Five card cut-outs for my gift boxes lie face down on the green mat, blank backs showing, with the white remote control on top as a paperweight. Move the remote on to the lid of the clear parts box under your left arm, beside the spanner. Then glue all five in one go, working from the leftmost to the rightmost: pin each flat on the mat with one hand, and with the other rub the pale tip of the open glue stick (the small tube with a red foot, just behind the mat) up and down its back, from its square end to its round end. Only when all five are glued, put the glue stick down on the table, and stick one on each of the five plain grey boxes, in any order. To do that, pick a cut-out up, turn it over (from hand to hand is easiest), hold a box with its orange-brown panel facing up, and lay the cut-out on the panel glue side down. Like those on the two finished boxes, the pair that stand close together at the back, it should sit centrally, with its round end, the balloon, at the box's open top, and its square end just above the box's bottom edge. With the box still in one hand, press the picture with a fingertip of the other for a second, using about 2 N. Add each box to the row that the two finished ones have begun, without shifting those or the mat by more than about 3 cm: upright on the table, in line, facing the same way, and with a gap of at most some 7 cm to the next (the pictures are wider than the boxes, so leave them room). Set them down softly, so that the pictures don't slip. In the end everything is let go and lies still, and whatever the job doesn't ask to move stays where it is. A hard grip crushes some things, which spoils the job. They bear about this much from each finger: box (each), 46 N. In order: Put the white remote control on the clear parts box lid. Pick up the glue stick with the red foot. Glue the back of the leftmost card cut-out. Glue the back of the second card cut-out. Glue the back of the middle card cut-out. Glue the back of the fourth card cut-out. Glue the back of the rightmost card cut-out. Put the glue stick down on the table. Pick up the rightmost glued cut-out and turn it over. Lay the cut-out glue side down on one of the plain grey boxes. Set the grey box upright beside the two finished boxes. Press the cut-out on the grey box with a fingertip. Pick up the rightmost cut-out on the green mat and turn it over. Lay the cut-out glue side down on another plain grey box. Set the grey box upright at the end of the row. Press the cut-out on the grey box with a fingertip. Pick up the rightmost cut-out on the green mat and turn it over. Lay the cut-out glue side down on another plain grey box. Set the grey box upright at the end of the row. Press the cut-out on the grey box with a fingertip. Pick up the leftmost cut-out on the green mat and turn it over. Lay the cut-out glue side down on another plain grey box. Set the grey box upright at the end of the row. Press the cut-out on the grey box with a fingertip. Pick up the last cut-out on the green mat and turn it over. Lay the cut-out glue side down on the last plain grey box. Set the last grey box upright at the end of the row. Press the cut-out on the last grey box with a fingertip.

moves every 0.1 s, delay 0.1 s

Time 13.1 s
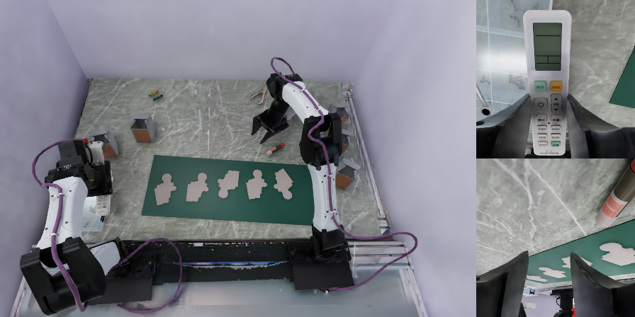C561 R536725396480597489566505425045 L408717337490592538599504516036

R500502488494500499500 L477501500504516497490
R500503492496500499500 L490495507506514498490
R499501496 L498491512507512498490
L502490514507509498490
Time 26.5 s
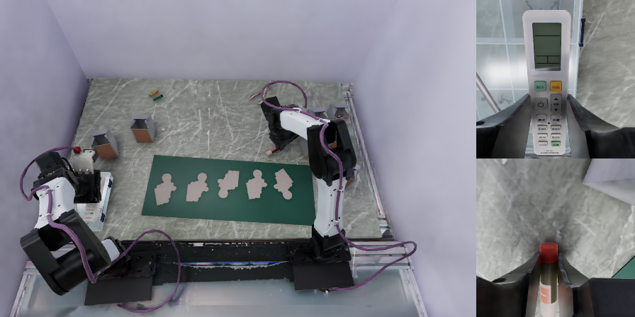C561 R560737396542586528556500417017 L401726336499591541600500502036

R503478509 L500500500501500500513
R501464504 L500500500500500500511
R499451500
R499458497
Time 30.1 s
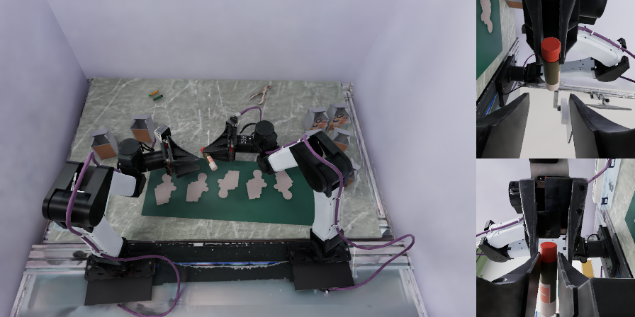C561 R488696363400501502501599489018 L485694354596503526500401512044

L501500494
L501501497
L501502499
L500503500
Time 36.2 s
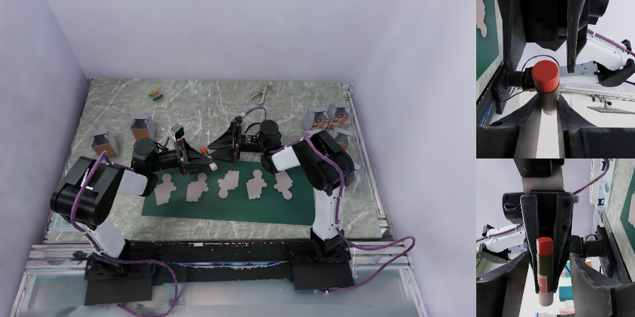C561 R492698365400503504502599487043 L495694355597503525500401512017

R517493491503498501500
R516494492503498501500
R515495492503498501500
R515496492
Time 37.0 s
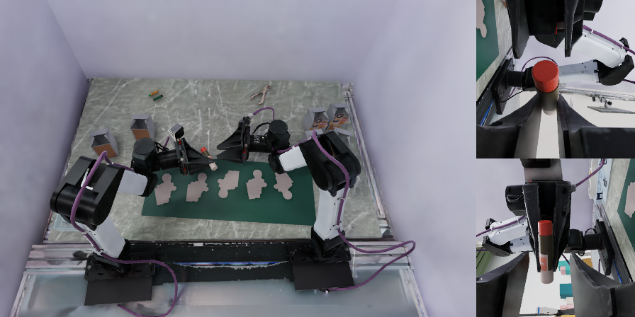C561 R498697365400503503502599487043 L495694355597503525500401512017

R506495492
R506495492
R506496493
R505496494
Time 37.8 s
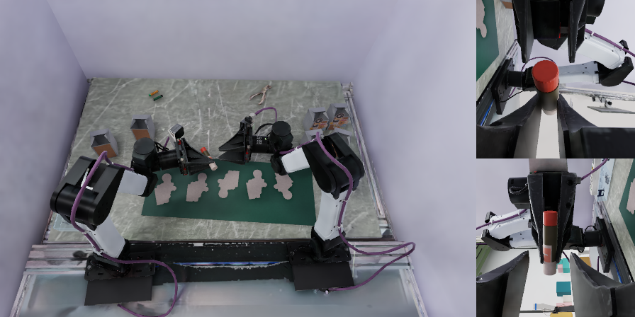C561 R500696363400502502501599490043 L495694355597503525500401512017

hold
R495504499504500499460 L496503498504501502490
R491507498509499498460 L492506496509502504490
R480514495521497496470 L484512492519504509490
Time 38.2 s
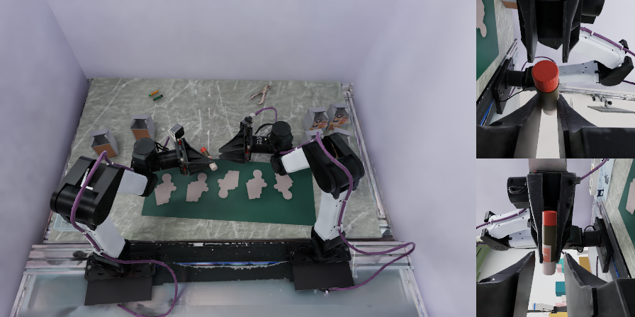C561 R500696363400502502501600492015 L495694355597503524500401510017

R471520493529496493500 L476520490527506514490
R459525490540494491500 L469528485535508519490
R453528492547495490500 L465535480541510522490
R452531494552495490500 L463540477543512525490
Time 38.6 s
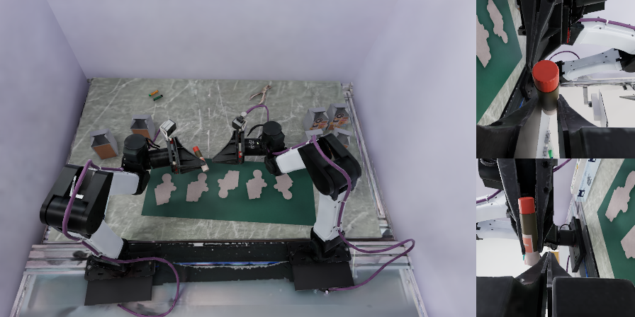C561 R493701359400506497506598520000 L488695354597507523512402482017

R452534496553496489500 L462544475544513526490
R452536497554497488500 L460546473545514527490
R452539498555497488500 L457545474548515527490
R453542498555497487500 L454542473553516528490
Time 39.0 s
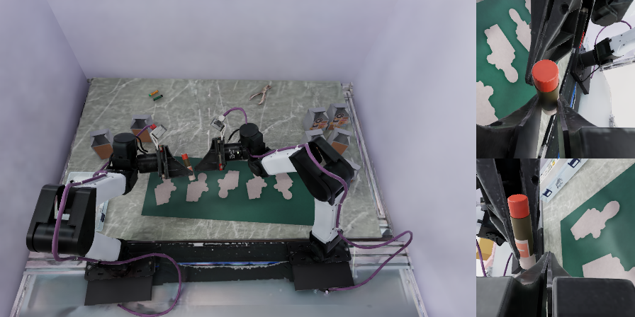C561 R481706355401514494508579561000 L479701350596518522527417451017

R453545499555497487500 L451542471557518529490
R457548501551498487500 L450542469558519530490
R461548502548499487500 L450543468558519530490
R470545505539500489500 L455542471553518527490
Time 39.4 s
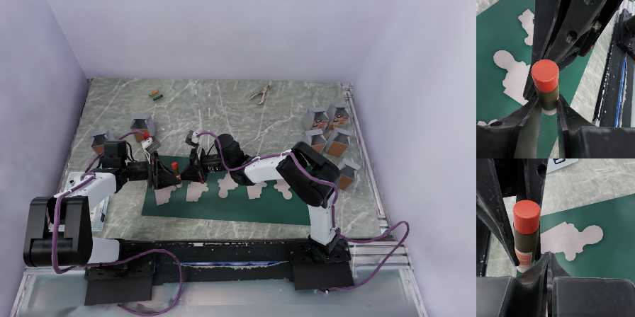C561 R466717350403526498506532595000 L468710346592530525537450422017

R476540507531501491500 L461543473547516525490
R484532510520502494500 L471542474535514520490
R489525510512503497500 L483539475523512515490
R491514508507503500500 L493527480512509509490
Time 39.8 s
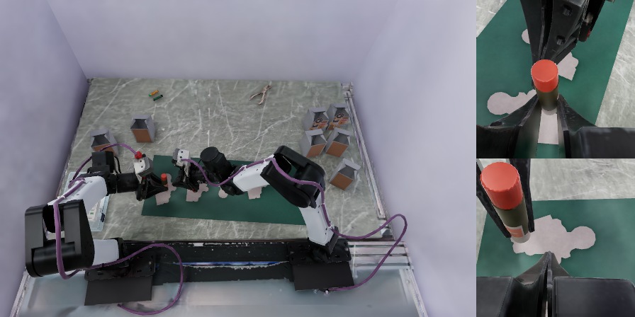C561 R461728350406534504506504600000 L458718343588536530535492407017

R490506506504502501500 L500517486504506504490
R491503503503501501500 L501512488499504502490
R491504502 L502511487495503500490
R492505501 L502510487494502500490
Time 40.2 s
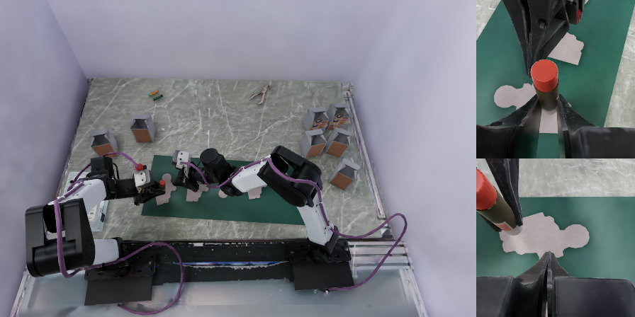C561 R461729351406534506507500600000 L457721342587538530530506405017

R492505501 L503510487493501499490
R493504500 L503508489493501499490
R494502500 L502506491495500499490
R497499500 L501503495496500499490
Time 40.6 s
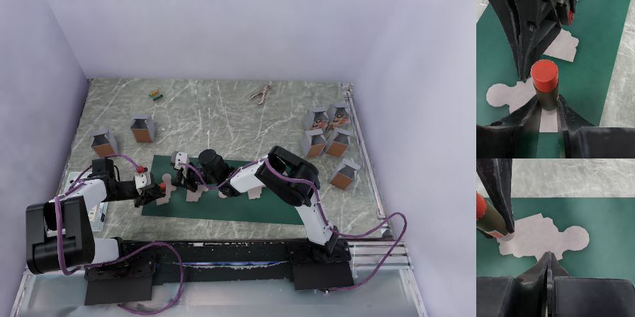C561 R459731352406534507507499600000 L457723340588539528529503404017

R498499501 L500501498
hold
hold
L500498502
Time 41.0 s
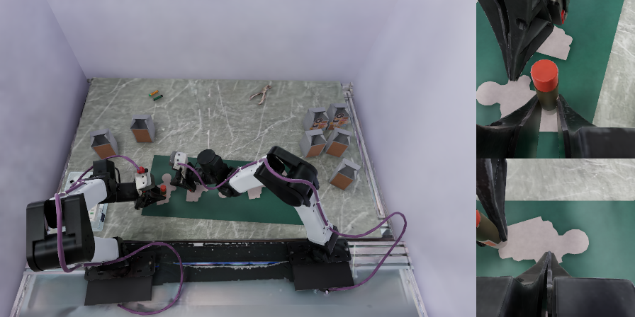C561 R458730352406534508507498600000 L457724338588540526529500404017

L500498502
L500498502
L500498502
L500498502
L500498502
L500498502
L500498502
L500498502
L500498501
L500499501
L499499501
L500499501
hold
R500505499 L500501501
R500511498 L500504501
R501515497498500499500 L500507501
R501516495 L501510500
R501513495 L501513499
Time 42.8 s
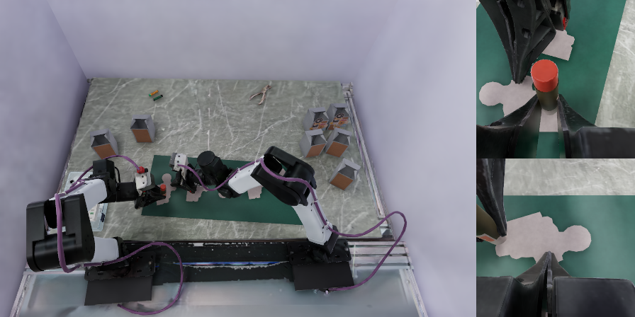C561 R459734352407535507507499600000 L457724339588540527529502404017

R501509495499499500500 L501513496
R503511494498499498500 L501513495
R505514493497500496500 L501512494
R506516493496500495500 L501511494
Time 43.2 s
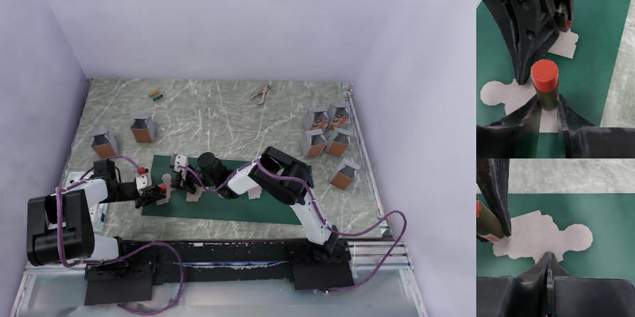C561 R458735352406534507507499600000 L457726340588539528529503404017

R507518492496500495500 L502511493
R507518492496500495500 L502509494
R507518492496500495500 L502508494
R507518492496500494500 L501508494
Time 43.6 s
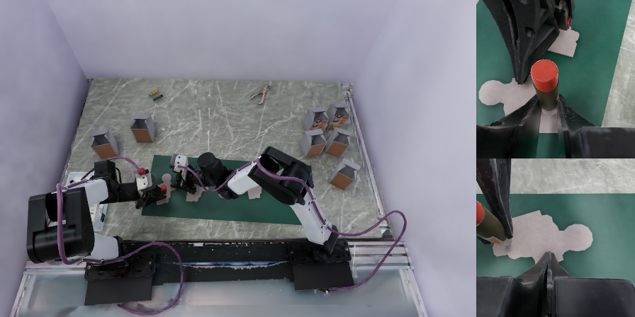C561 R458735352406533508508499600000 L457727340588539528529503404017

R507518492496500494500 L502507493
R508518492496499494500 L502507493497500499490
R508517492496499494500 L502506494
R507517492496499494500 L501503497
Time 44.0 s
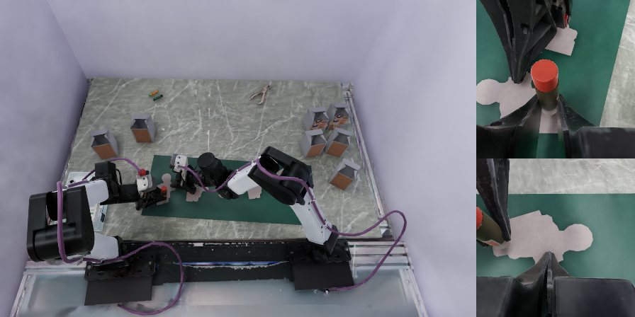C561 R458735352406533508508499600000 L457728339588540527529502404017

R508517492496500494500 L500501499
R507517492496500495500
R507516493496500495500
R507516492496499495500 L499502498
R507516492496499495500 L498506498499500501490
R507516492496499495500 L497510497
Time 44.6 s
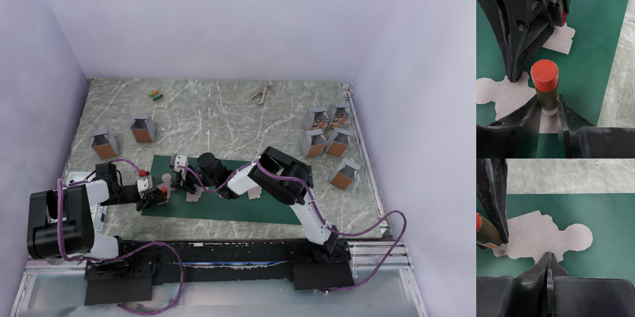C561 R458735352406533508508499600000 L457729339588540527529500404017

R507516493497499495500 L496512497
R508517493497500495500 L495510504
R508516493497500495500 L495510509501501504490
R508516493497500495500 L493508519502501506490
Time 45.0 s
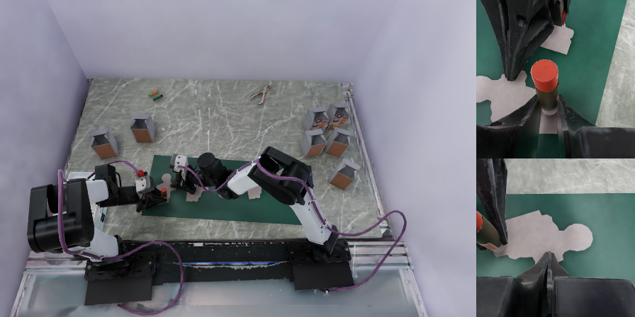C561 R458735352406533508508499600000 L457730338589536527530497405017

R507516492496499495500 L491505529503501508490
R507516492496499495500 L488504538504501510490
R507516492496499495500 L486505542505501510490
R508517493496499494500 L488505543505500509490
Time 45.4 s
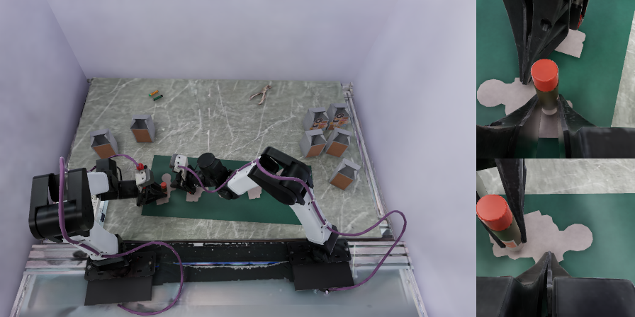C561 R458735352406533508508499600000 L456730345590536526529495405017

R508517493496499494500 L491506540504500507490
R508516493497499494500 L496507540504500506490
R508517493497499494500 L500507541504500507490
R508516493497499494500 L500509538504500507490
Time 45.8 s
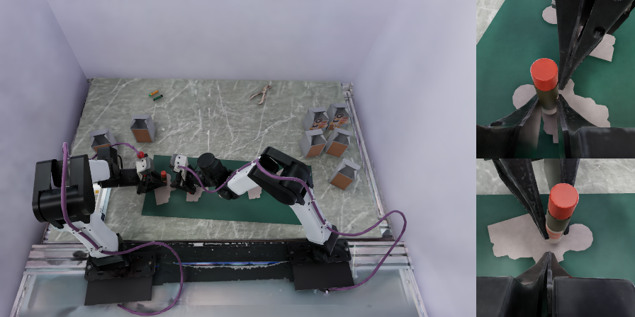C561 R458735352406533508508499600000 L455730354590536526529496404017

R508516493497499494500 L499505534504499508490
R508516493497499494500 L497506525503499508490
R508516493497499494500 L493505512503499508490
R508517493496499494500 L490504493501498507490
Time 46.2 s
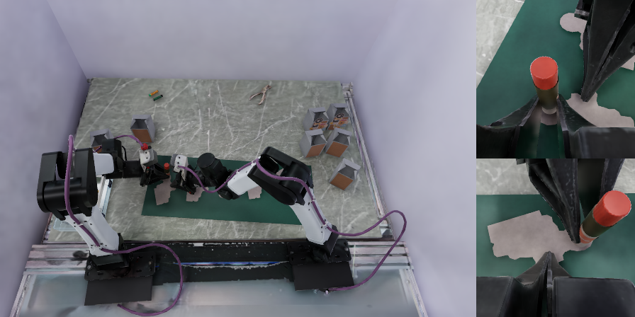C561 R458735352406533508508499600000 L456730361590536525528497404017

R508517493496499494500 L488504482500499507490
R508517493496499494500 L489504471500499506490
R508517493496499494500 L490506465498499505490
R508517493496499494500 L488508464498500505490
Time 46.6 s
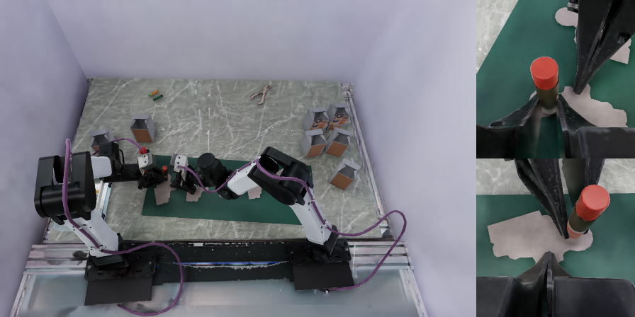C561 R458735352406533508508499600000 L455730357589537527529499404017

R508517493496499494500 L485509464498501505490
R508517493496499494500 L487508462498501505490
R508517493496499494500 L491507457497502505490
R508517493497499494500 L498507452495503505490
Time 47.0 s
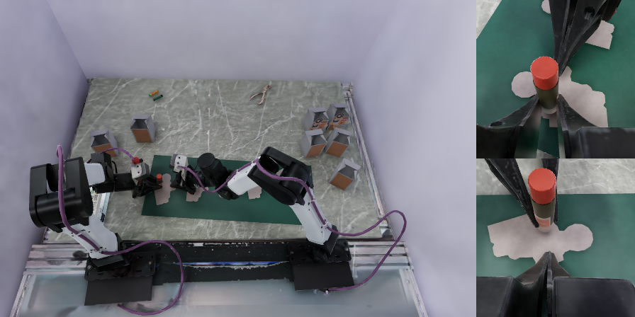C561 R458735352406533508508499600000 L451730350588536529531502405017

R508517493496499494500 L503507451494503504490
R508516493497499495500 L504506456494503504490
R508516494497499495500 L504506461494503504490
R508516494497499495500 L504505477495502504490
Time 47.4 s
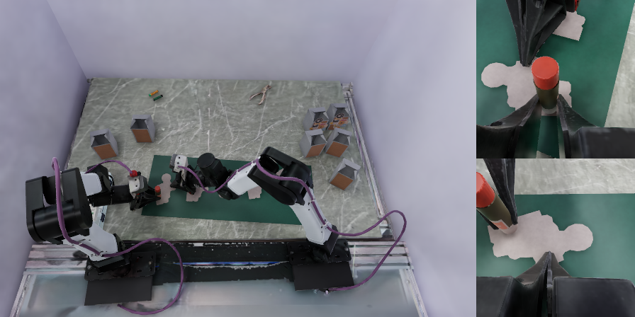C561 R458735352406533508508499600000 L452730339588537529530502405017

R508516493497499494500 L505505490496502503490
R508516493497499494500 L506503505496502503490
R508516493496499494500 L507505516497501503490
R507515494497499495500 L503506526498501503490
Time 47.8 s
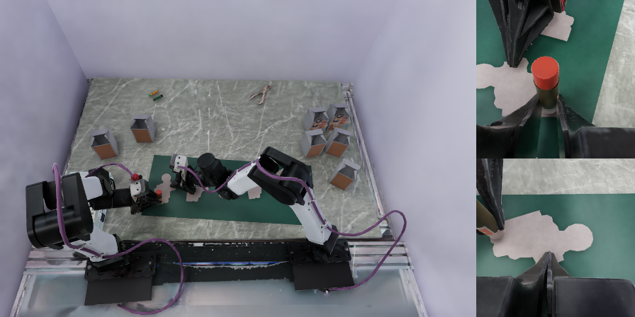C561 R458735352406533508508499600000 L453730337589537527529501404017

R507515494497499495500 L496505534500499504490
R507515494497499495500 L490503540501499505490
R507515494497499495500 L488503543504499507490
R507515494497499495500 L491502545505500508490
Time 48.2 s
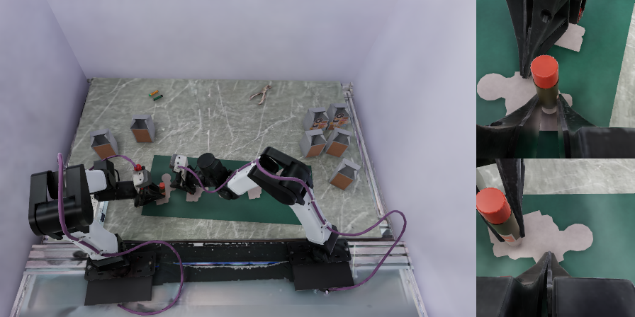C561 R458735352406533508508499600000 L454730344590536526529495404017

R507514494497499495500 L497502542504500507490
R507515494497499495500 L502503540503500506490
R507515494497499495500 L504505540502499505490
R507515494497499495500 L501505536502499505490
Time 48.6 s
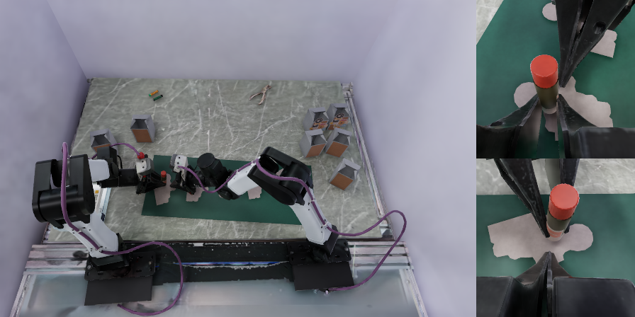C561 R458735352406533508508499600000 L455730354589537525528498404017

R507514494497499495500 L498506532502498505490
R507515494497499495500 L496494523502499505490
R507515494497499495500 L496484516503499505490
R507515494497499495500 L497473512503499505490
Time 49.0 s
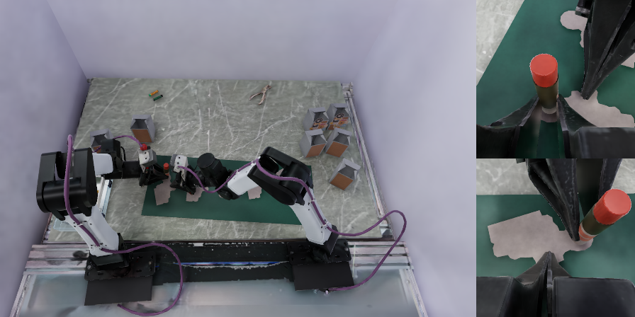C561 R458735352406533508508499600000 L455730361589537526529498404017

R507515494497499495500 L500465506502500503490
R507515494497499495500 L500469504
R507514494497499495500 L500480504
R507514494497499495500 L500493502
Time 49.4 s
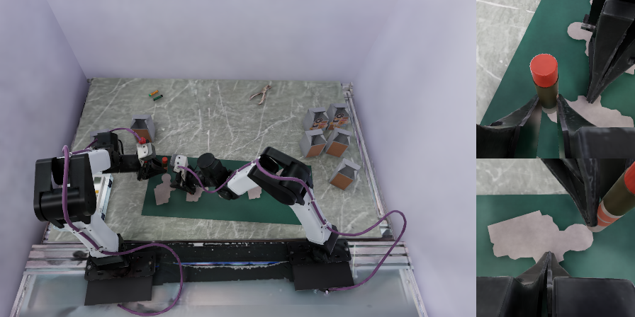C561 R458735352406533508508499600000 L455723363588538527529501404017

R507515494497499495500 L500497501
R507515494497499495500 L500500500500500500490
R507515494497499495500
R507515494497500495500
R507515494497499495500
R507515494497499495500
R507515494497499495500
R508515494497500495500
R507515494497500495500
R507515494497500495500
R507514495497500495500
R508515495497500495500
R508515495497500495500
R502501499498500497500
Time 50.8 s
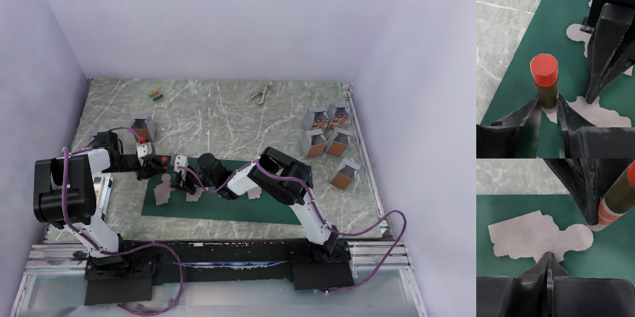C561 R458735351406533508508499600000 L455723363589538527529500404017

R496488503499500498500
R490475506500500500500
R490475506
R488464508
R486451510502500503500
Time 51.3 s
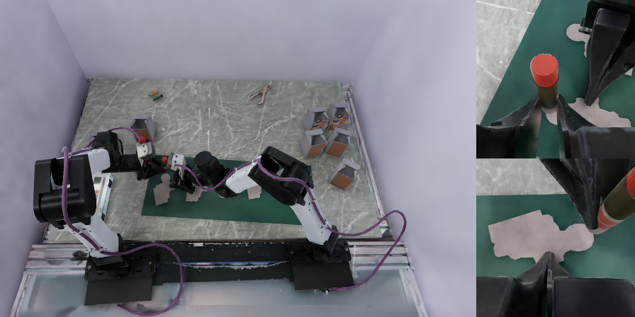C561 R457735352407536507508501600000 L455723363589538527529500404017

R500447506502500504500
R515444501504500507500
R527441497506501509500
R520441501507500512500
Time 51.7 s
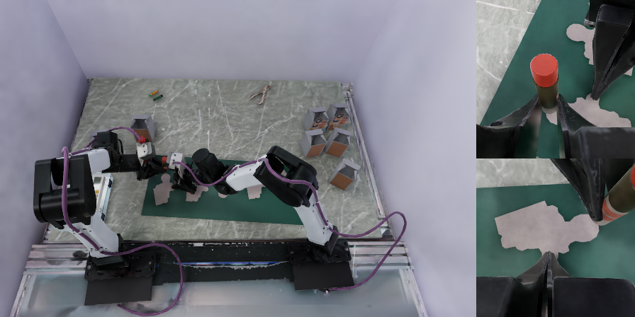C561 R461734349411545504508506600000 L455723363589538527529500404017

R503442508509500515500
R491446515510500516500
R490452516509500515500
R490452516509500515500
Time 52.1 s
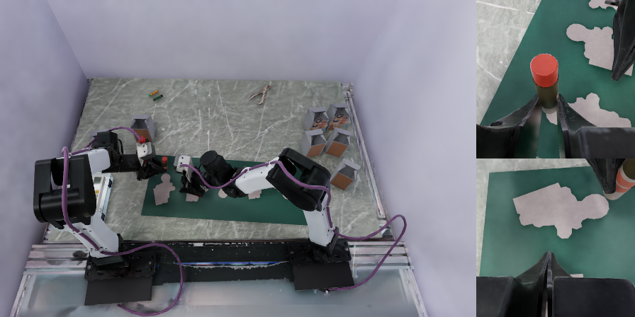C561 R467732346411546504508507599000 L455723363589538527529500404017

R489451516509500515500
R489451516509500515500
R489452515509500515500
R489458512509499513500
R490470507507499510500
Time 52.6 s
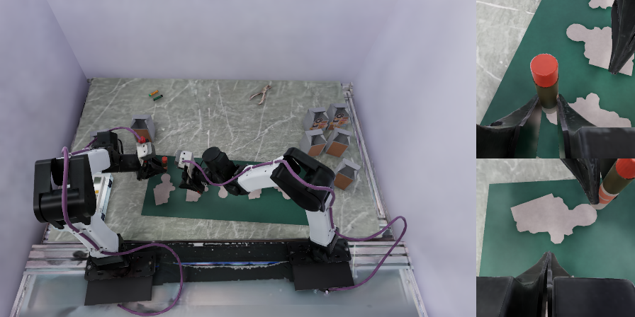C561 R466725348409541506509504600000 L455723363589538527529500404017

R493485504504499506500
R502497503503499503500
R511502502
R527509502
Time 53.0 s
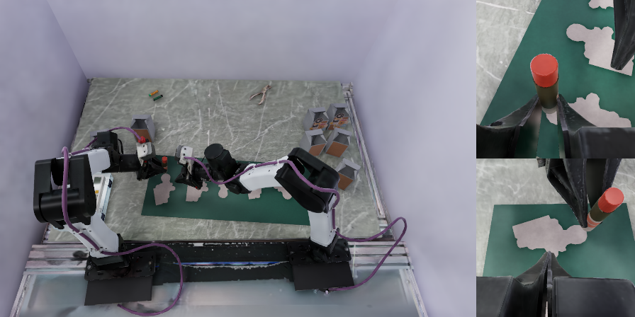C561 R464719350406533507507500600000 L455723363589538527529500404017

R540514501
R536510500
R534510501 L506496495500501499490
R533513499501498500500 L512492490500502497490
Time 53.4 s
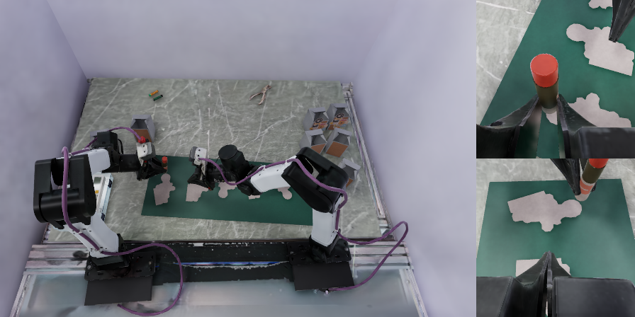C561 R475722351406534508509500600000 L455723363589538527529500404017

R530515497 L513491488501503497490
R524517497 L521485483503504495490
R516514497 L527480479504505493490
R513514496 L534478473504507490490
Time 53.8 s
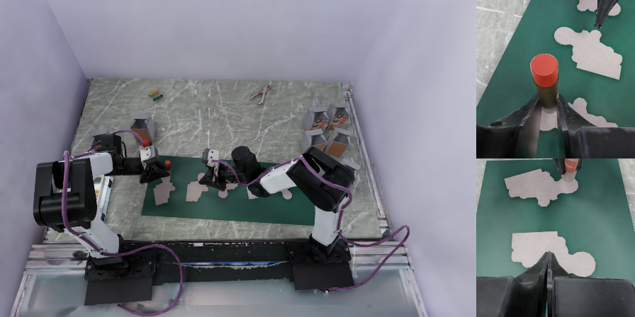C561 R484726351406534508508500600000 L459723358590538524527498404017

R510516497 L538480473505508488490
R507517497 L537484475505508487490
R504518497499499497500 L535489477505507488490
R505522496497499496500 L530488483506506489490
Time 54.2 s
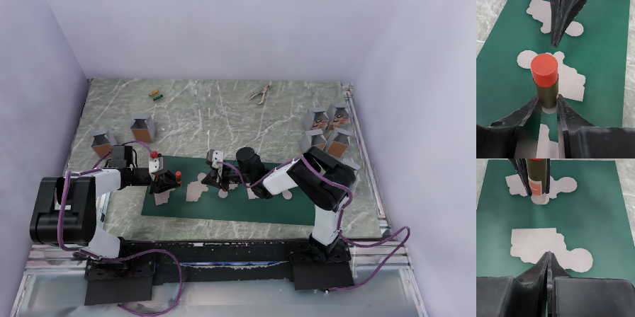C561 R485725352405530507507498600000 L470722347594531517519496402017

R506523495496500495500 L524489491507504490490
R506522495496500495500 L519491496507503491490
R506521496496500495500 L515493499507503493490
R506521496496500495500 L513496499506503494490
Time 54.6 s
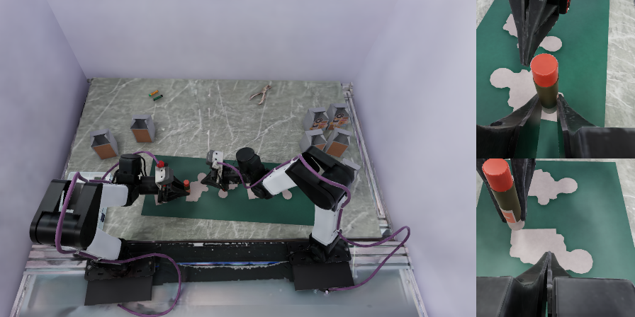C561 R485726352405530507506497600000 L477722342596524514515496401017

R506521496496500495500 L511496499505503495490
R505519496497500496500 L509497498505503496490
R504512497498500497500 L507496499504502496490
R502505498 L505498500504502497490
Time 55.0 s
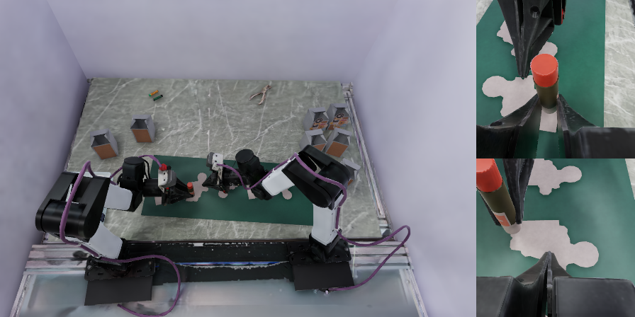C561 R486730351406533506506500600000 L480723341597521512513497401017

L504501500503502497490
L504503499503502498490
L503501499503502498490
L502498499503502498490
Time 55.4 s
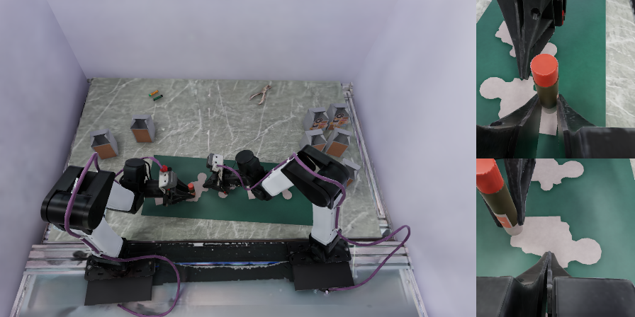C561 R486731350406534506506500600000 L480725340597519512513497401017

L502496500504501498490
L502496500503501499490
L501497499
L501497500
